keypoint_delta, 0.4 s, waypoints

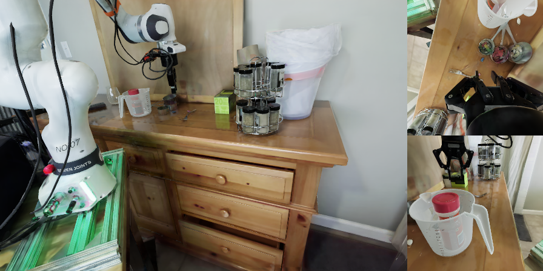R -165 229 954, -1 100 6, -4 -6 100, 41. Camera 350, -5 46 89, 100 10 0

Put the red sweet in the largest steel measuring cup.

R561565503464496498509504482
